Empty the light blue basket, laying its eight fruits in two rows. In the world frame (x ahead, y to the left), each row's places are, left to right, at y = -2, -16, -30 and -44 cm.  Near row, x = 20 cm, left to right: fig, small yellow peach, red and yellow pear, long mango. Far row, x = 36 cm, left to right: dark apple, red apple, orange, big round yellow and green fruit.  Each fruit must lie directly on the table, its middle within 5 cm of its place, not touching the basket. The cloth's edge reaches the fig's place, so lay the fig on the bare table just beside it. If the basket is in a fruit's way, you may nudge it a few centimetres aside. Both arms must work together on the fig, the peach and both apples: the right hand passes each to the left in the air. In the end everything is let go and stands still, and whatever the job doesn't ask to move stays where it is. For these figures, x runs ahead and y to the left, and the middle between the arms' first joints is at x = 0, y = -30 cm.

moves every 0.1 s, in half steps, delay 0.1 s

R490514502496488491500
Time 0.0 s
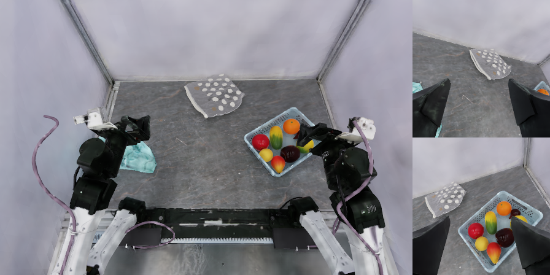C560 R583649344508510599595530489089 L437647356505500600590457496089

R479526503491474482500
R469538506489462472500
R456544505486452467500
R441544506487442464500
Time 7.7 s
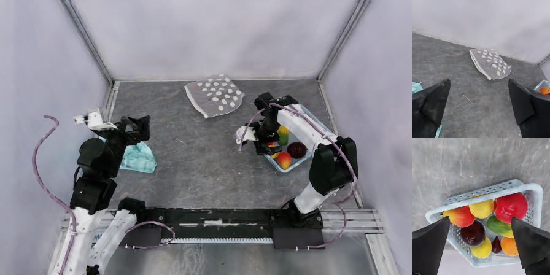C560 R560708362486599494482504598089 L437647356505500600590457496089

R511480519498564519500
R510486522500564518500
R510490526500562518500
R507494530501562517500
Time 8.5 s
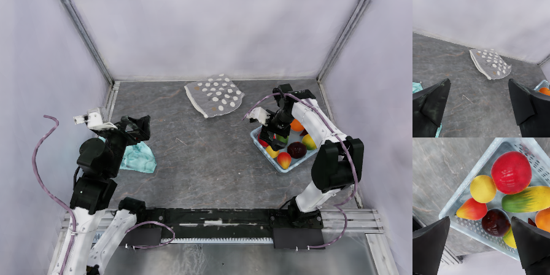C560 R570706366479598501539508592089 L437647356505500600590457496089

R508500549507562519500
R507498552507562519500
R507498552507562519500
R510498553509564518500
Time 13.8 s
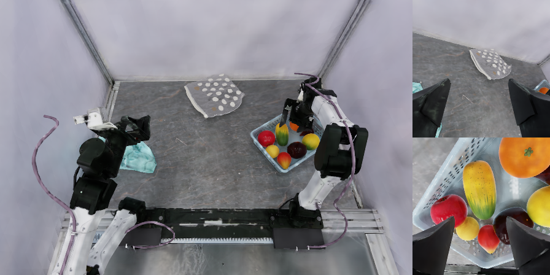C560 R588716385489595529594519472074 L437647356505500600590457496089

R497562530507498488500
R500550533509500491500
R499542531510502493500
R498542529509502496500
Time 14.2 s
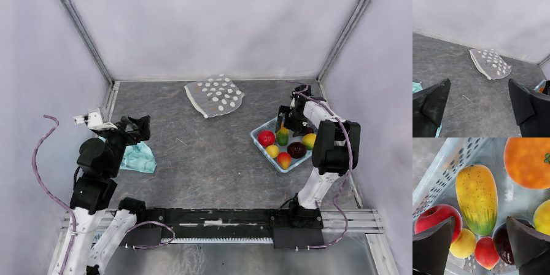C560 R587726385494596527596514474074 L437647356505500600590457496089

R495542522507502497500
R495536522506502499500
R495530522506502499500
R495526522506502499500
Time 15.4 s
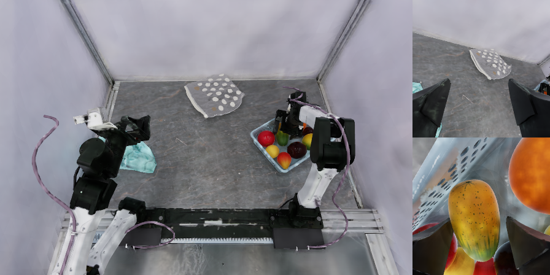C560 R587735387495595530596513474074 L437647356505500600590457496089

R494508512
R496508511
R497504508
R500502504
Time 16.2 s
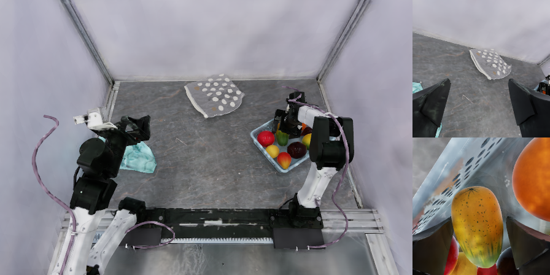C560 R586736389496595531595513473074 L437647356505500600590457496089

R499500498500498500494
R499500498500498500494
R499500498500498500488
R500498500500498500488
R500498500500498500488
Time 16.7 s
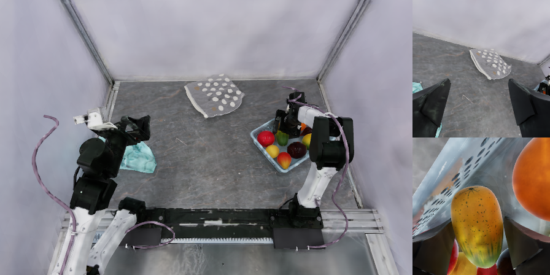C560 R586736389496595531595513473064 L437647356505500600590457496089

R500498500500498500488
R500498500500500500488
R500498500500500500488
R500498500500500500488
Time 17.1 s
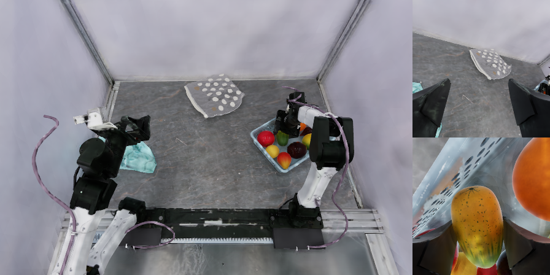C560 R586736389496595531595513473059 L437647356505500600590457496089

R500498500500500500494
R500498500500500500494
R504466498500500500494
R506432499500500500504
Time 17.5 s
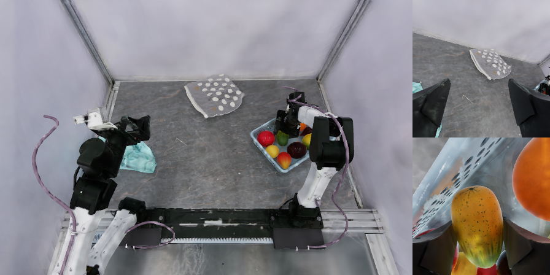C560 R586736389496595531595513473058 L437647356505500600590457496089

R512386497
R515342499
R513360500
R498364472
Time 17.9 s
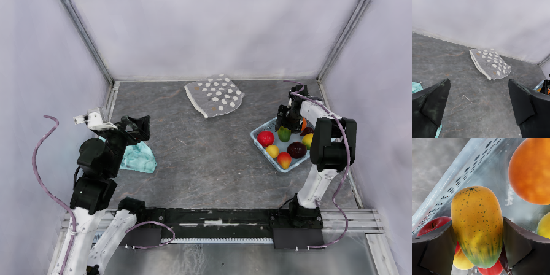C560 R586724390496595531596513474059 L437647356505500600590457496089

R483378441
R464408420492500502500
R450424417
R435446418
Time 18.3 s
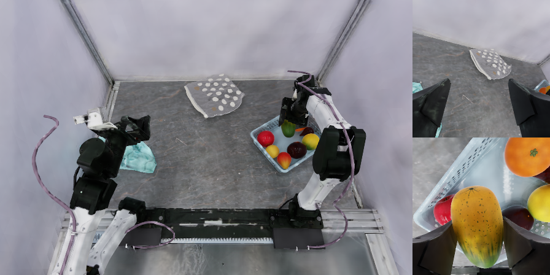C560 R584709385495595532596513475059 L437647356505500600590457496089

R450474431
R454490431494508501500
R458496434496510500500
R447496425497510499500
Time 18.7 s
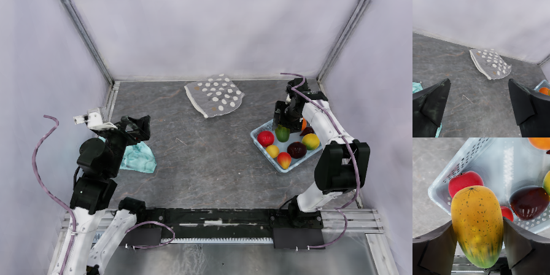C560 R575705376494595531597513477059 L437647356505500600590457496089

R455490437500508500500
R457486441502510499500
R458492440502512499500
R449498429499512498500
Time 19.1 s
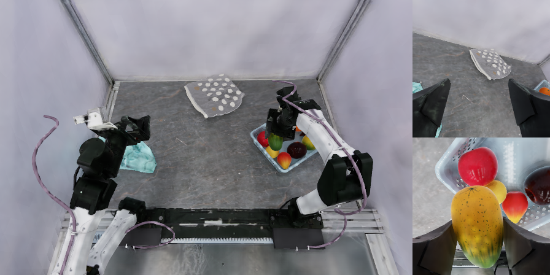C560 R566705366494595531597513478059 L437647356505500600590457496089

R458496438500510500500
R459494442500512500500
R461498441499514498500
R454502431498512496500
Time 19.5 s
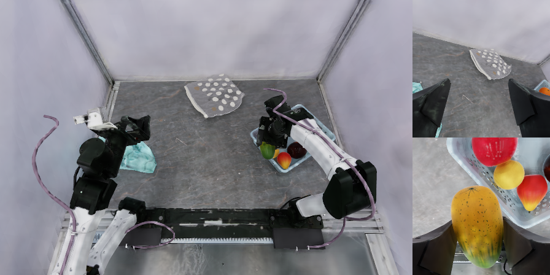C560 R557704358494595531597514479059 L437647356505500600590457496089

R463502440499510498500
R471518447499514498500
R474536455501516497500
R467554454501514497500
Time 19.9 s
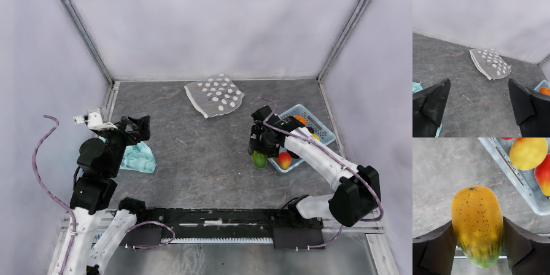C560 R550705349493595531597514480059 L437647356505500600590457496089

R470540470504512498500
R478544495508514503500
R484554512511514504500
R488568512510512502500
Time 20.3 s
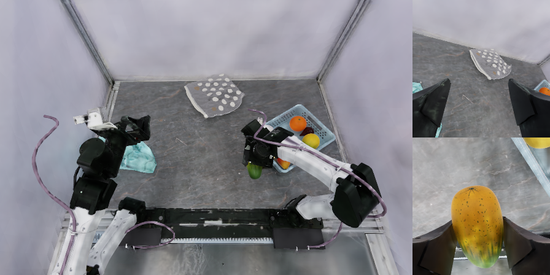C560 R545713341496596527597510478059 L437647356505500600590457496089

R487574510507508501500
R486564518507508501500
R486554522510508502500
R489536523510508502500
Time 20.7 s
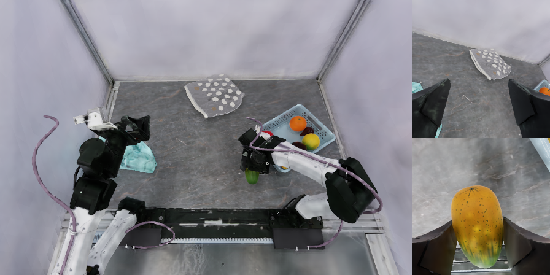C560 R544726340497596527597510476059 L437647356505500600590457496089

R492530519510506502500
R495526518508506503500
R497528512507506501500
R498526510504506500500
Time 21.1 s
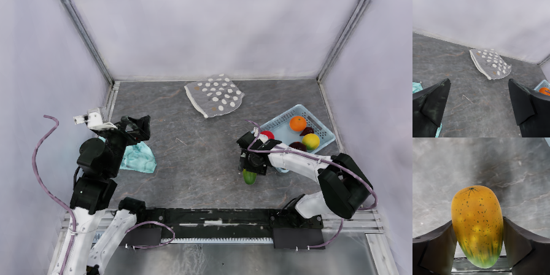C560 R543731342496596529596512476059 L437647356505500600590457496089

R498522510504506500500
R499520512504504500500
R500520509504504498500
R501520506504504498500
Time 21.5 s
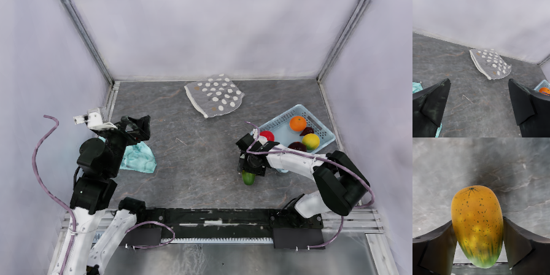C560 R542734342495595530596512476059 L437647356505500600590457496089

R501514506504504498522
R503510505504504498522
R503504507504506498518
R505504506503506496500
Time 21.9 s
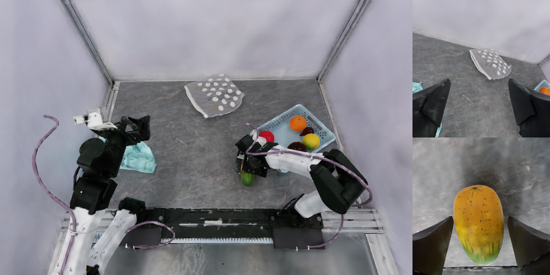C560 R542736342495595530596513476079 L437647356505500600590457496089

R506504504503506496500
R506504504503504496500
R505504502
R505504502
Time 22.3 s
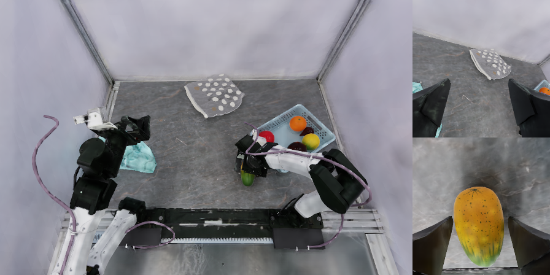C560 R542736343496595531596513475080 L437647357505500600590457496089

R504502500
hold
hold
hold
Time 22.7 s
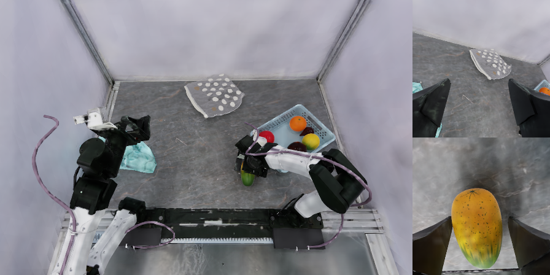C560 R542736343497595532596512474080 L437647357505500600590457496089

R504468498
R505436497
R512388497495502494509
R514348502493502490509
R542342513486504480507
R580362511477504469500
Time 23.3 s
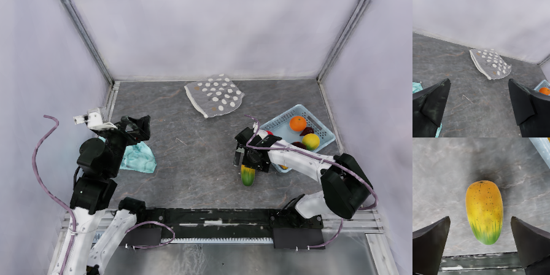C560 R541722345497594533596512474088 L437647357505500600590457496089

R613416511469504464500
R624462510467500463500
R618490511466496465500
R586494504473492475500
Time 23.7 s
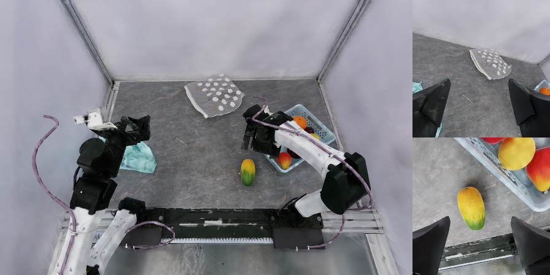C560 R550708352508596527595502467088 L437647357505500600590457496089

R576490520479490479500
R575488528483490482500
R587492539482494480500
R574492531485494483500
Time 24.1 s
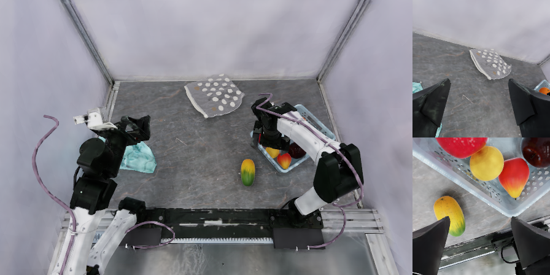C560 R563709356519597515594487468088 L437647357505500600590457496089

R574492529484494481500
R574490531484492481500
R583490540484494481500
R575492533485496483500
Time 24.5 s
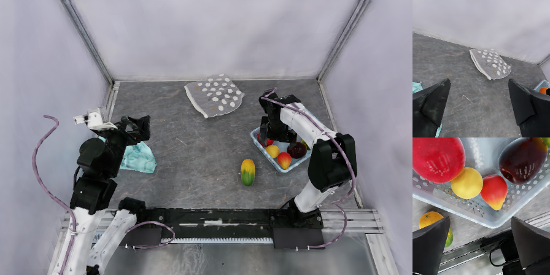C560 R573710362527596509592477469088 L437647357505500600590457496089

R567490526486496484500
R557486522487494486500
R553486519488494488500
R549486514488496488500
